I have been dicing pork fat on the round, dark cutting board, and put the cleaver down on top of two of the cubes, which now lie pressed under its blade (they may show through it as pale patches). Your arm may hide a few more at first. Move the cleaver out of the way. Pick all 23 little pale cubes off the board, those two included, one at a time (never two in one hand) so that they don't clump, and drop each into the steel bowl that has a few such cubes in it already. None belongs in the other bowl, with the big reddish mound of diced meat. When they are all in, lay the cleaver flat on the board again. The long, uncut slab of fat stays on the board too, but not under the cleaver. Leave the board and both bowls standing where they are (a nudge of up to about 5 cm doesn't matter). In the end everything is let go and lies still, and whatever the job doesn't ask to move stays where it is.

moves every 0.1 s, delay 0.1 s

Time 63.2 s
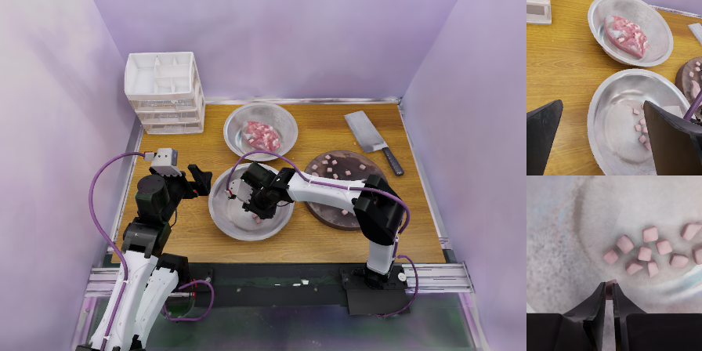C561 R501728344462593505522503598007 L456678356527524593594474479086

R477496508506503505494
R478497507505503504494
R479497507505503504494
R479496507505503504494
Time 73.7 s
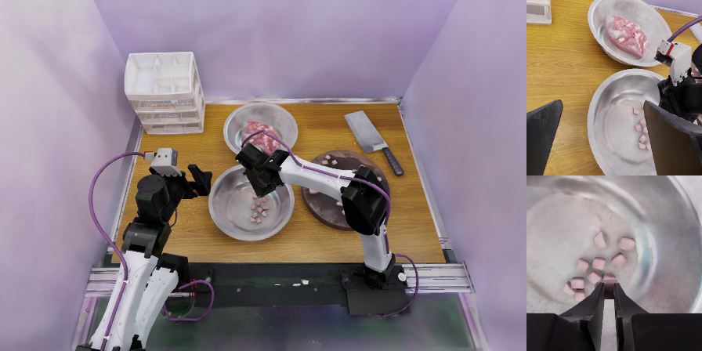C561 R504725364483593533588499548009 L456678356527524593594474479086

R476498506506504503492
R480499506506503503492
R483497507506504503492
R483496508507503503492
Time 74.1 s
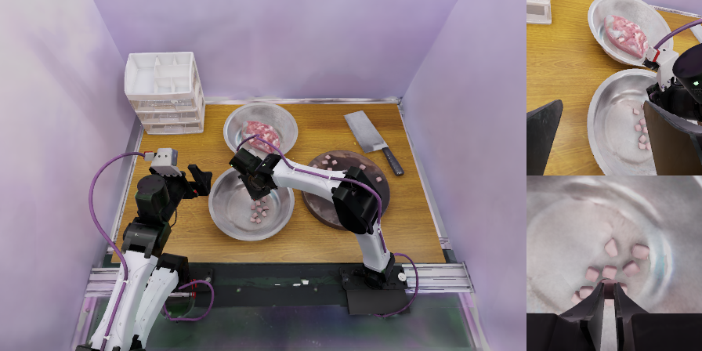C561 R500729364484593533588498547009 L456678356527524593594474479086

R483497507506503503492
R483497507506503503492
R483496507506503503492
R483496507506503503492
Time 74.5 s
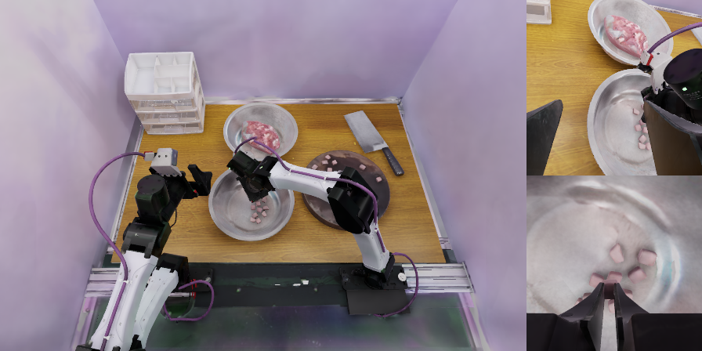C561 R499732363484593533588498547009 L456678356527524593594474479086

R484495507507503503492
R486492507506503503492
R488490508506503503492
R489489508506503503492
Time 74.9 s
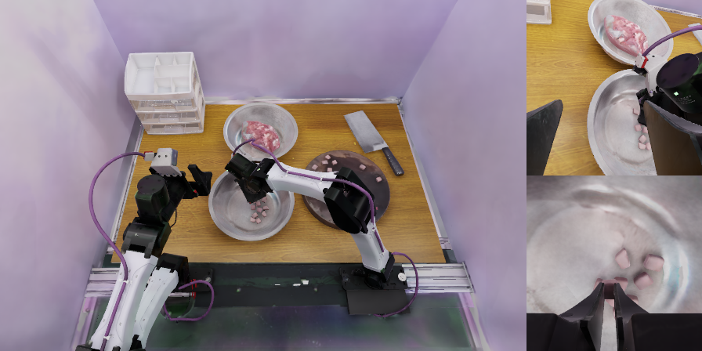C561 R497733363484593534588498547009 L456678356527524593594474479086

R489489508506503503492
R490489508506503503492
R491490506505503503492
R494494504503502502492
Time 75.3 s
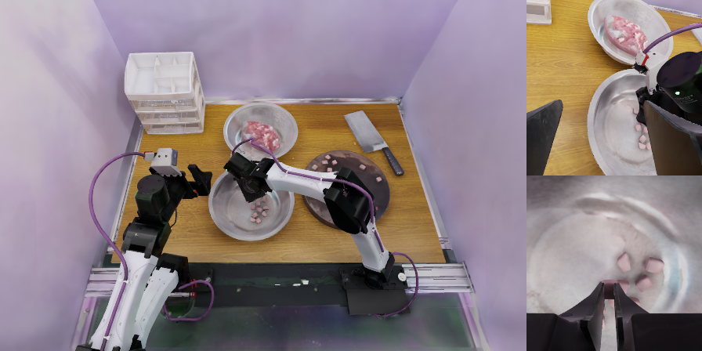C561 R496732364483591537589498546009 L456678356527524593594474479086

R498497502
R500498501
hold
hold
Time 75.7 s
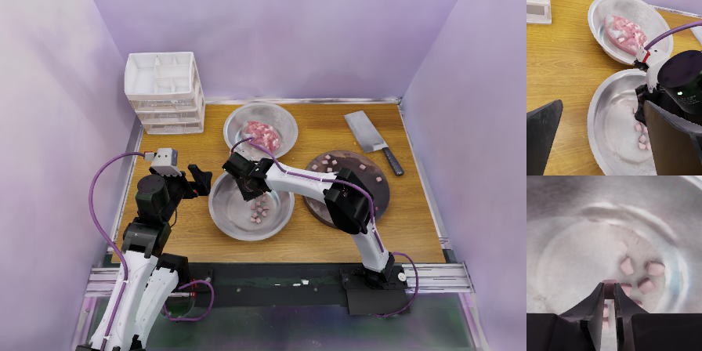C561 R494731365482590539590498544009 L456678356527524593594474479086

hold
R500500500500499500523
R500500500500499500523
R500500500500499500520
hold
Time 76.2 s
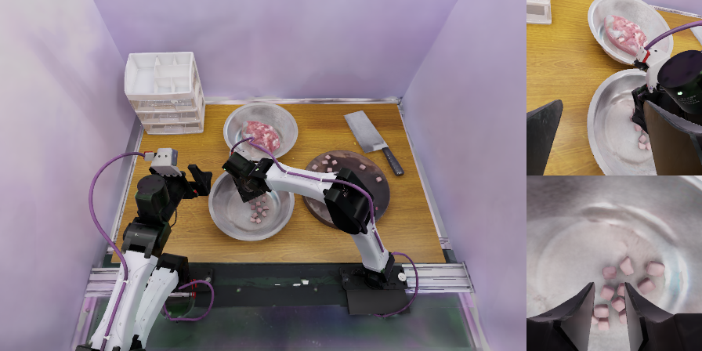C561 R494731365482590539590498544031 L456678356527524593594474479086

hold
hold
hold
R507489502500495499500
R514479504499491499500
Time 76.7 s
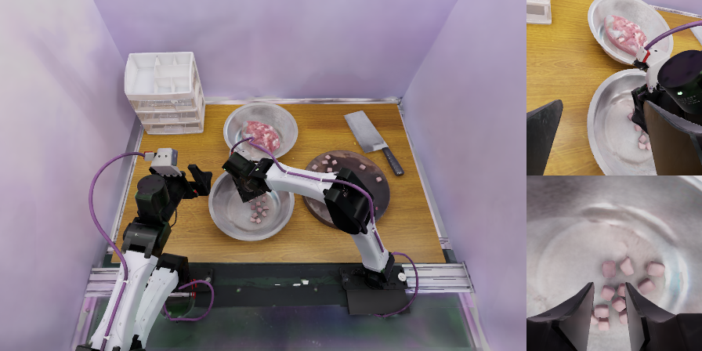C561 R494731365482590539590498544031 L456678356527524593594474479086

R526469508499487499500
R536459510499485500500
R544457513499484500500
R549464510498483499500
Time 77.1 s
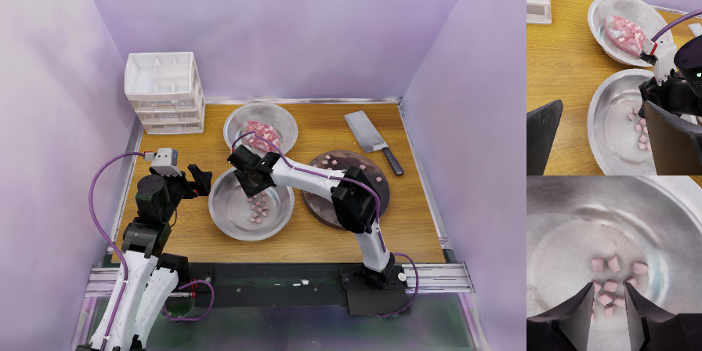C561 R497726368479590538585498552031 L456678356527524593594474479086

R550479505496481497500
R551491501495480495500
R552497500494480495500
R551495501495479496500
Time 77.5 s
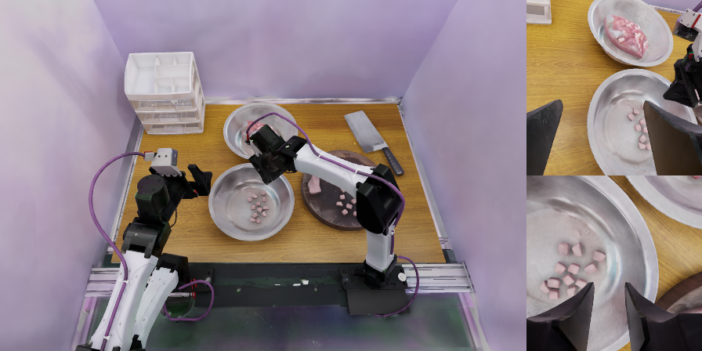C561 R511715376473589536577497564031 L456678356527524593594474479086

R549494502495479498500
R548494502496479498500
R548497500496479499500
R548501499495479499500
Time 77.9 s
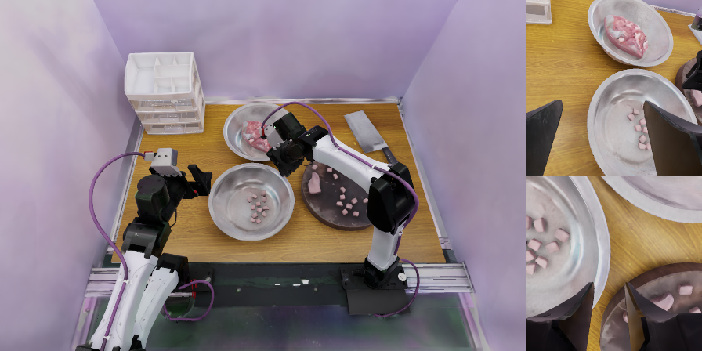C561 R524713382471590532567496574031 L456678356527524593594474479086

R547503498495479499500
R546504498495478499500
R544506497495478500500
R543508496494478500500
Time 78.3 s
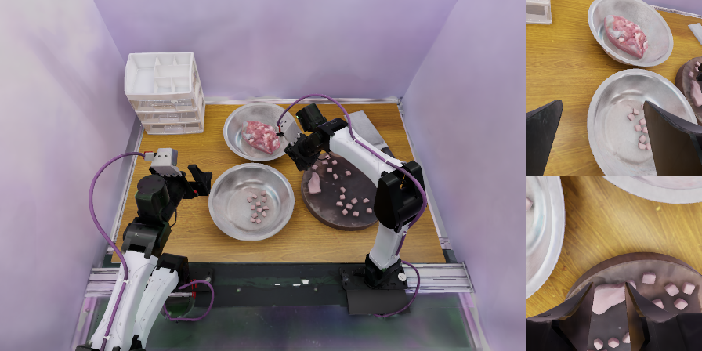C561 R538713387468591527555495583031 L456678356527524593594474479086

R542511496494478501500
R541514496494478501500
R538519497494478501500
R535524497493479501500
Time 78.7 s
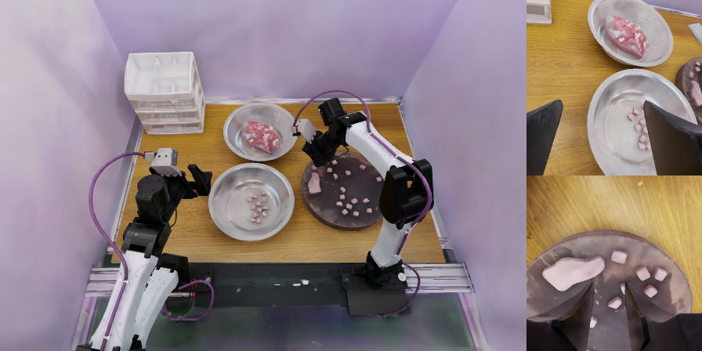C561 R552714391466592522542494591031 L456678356527524593594474479086

R522521495493483502500
R515520494494487503500
R509517494495491504500
R508517494496494504500
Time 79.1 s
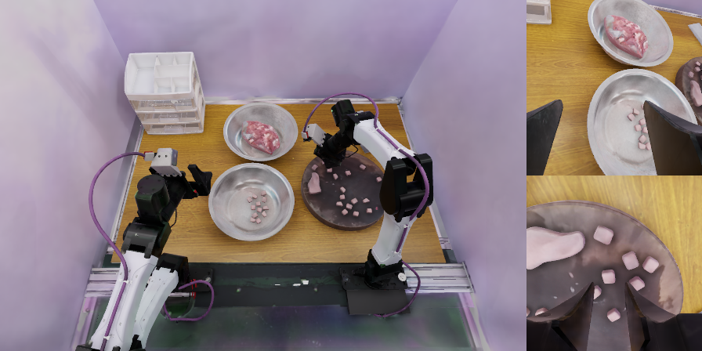C561 R560721393466593515529495595031 L456678356527524593594474479086

R508519494495496504500
R505521492495497504500
R501523489494498504500
R498523487493498505500
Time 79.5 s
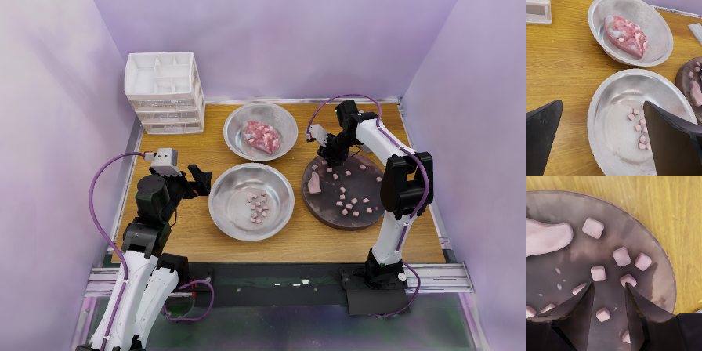C561 R563723395466593515527494596031 L456678356527524593594474479086

R497522488494499505500
R497521488494499505500
R498521487494499504500
R498518488494499504500
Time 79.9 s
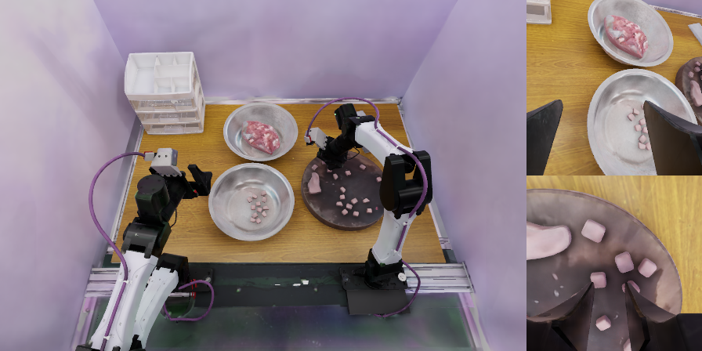C561 R563727395466593515526494596031 L456678356527524593594474479086

R498516488494499504500
R498513487494499504500
R498512486494499504500
R499512486493499504500
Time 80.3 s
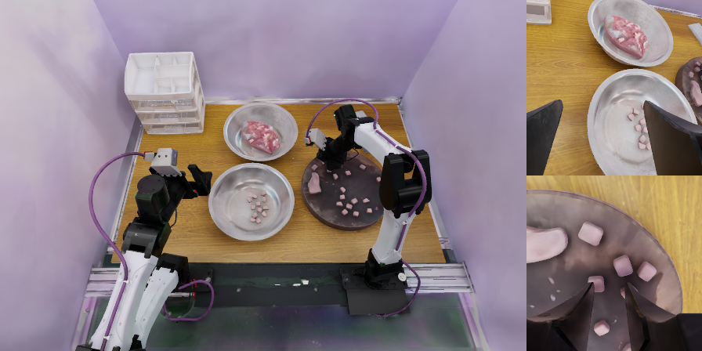C561 R563728395465593515526494596031 L456678356527524593594474479086

R499511485493499504500
R499509487494500504500
R499507489495500503500
R499504493497500501500
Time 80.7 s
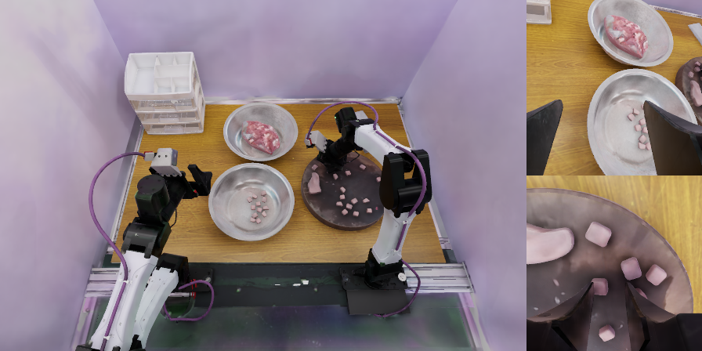C561 R563730393463592512526498597031 L456678356527524593594474479086

R499501497
R500499498
R500499498
R500499498
R500499498
R500500498
R500500498
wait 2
R500499499499500500469
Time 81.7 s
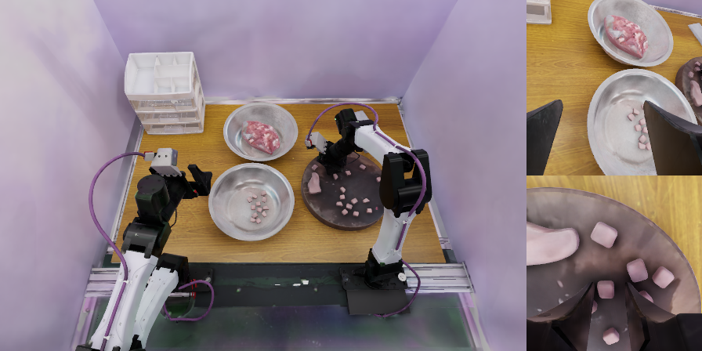C561 R562731392462592511526499597031 L456678356527524593594474479086

R500499499499500500469
R500499500500500500481
R499499502500500500492
R499499502501500500492
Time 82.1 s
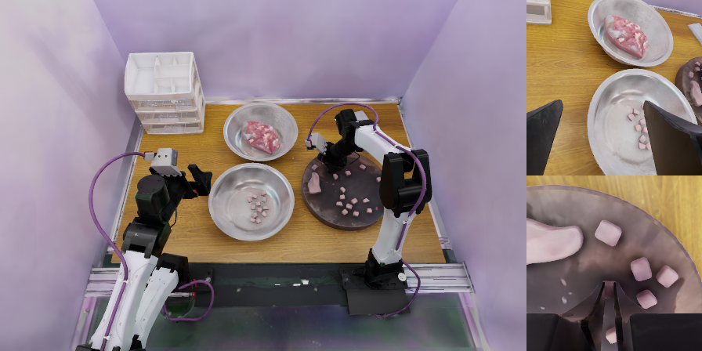C561 R563731391462592509525501597009 L456678356527524593594474479086

R500499502500500500492
R498491501
R496483500
R486471496501500501492
R479460496503501502492
R469457492504501502492
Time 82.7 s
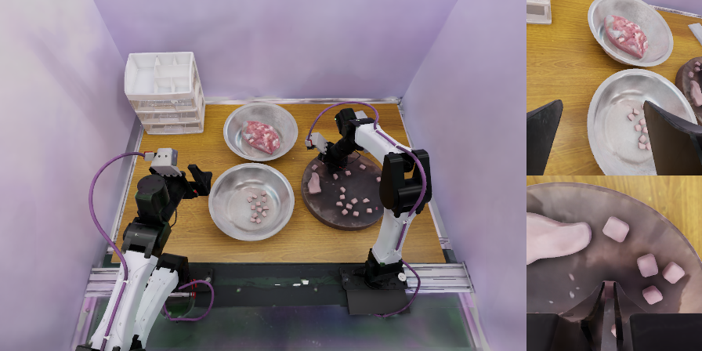C561 R563730389463593506525504597009 L456678356527524593594474479086

R464454489506501502492
R463456489507502502492
R464460489506502502493
R464466489506503502493
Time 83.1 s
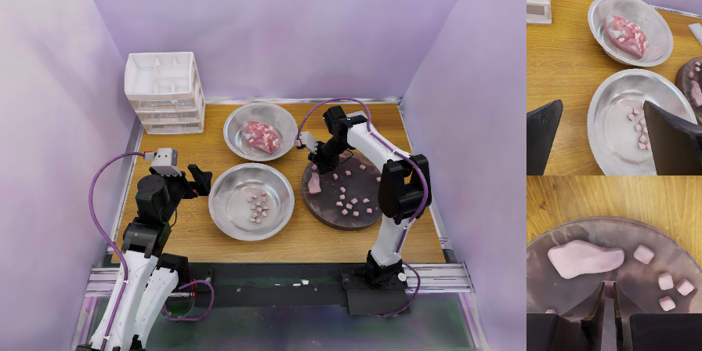C561 R551721383461592504523505597008 L456678356527524593594474479086

R464470490506504501493
R464474489507504501493
R463475489507504501493
R462478491508505502493
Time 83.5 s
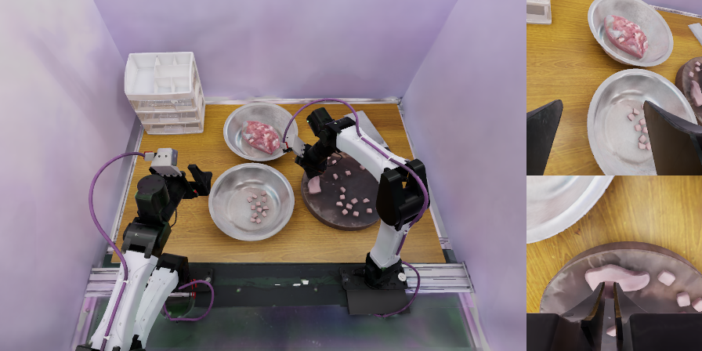C561 R541717377461592503522506597008 L456678356527524593594474479086

R461481492508505502493
R460484494509505503493
R460487494509505503493
R460491496510505504493
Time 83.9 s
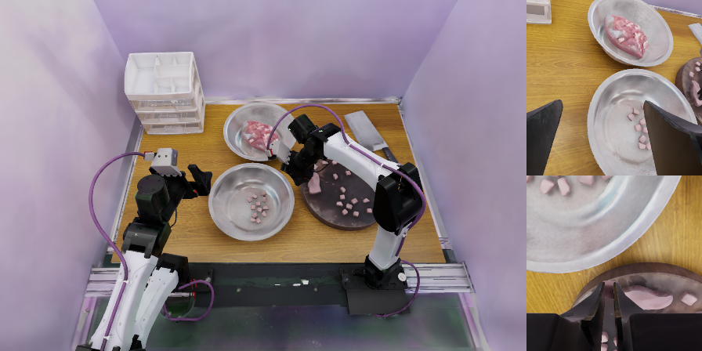C561 R528716369462593502522507597008 L456678356527524593594474479086

R460496496509505504493
R461504496509505504493
R463512496508505504493
R474512501507505503493
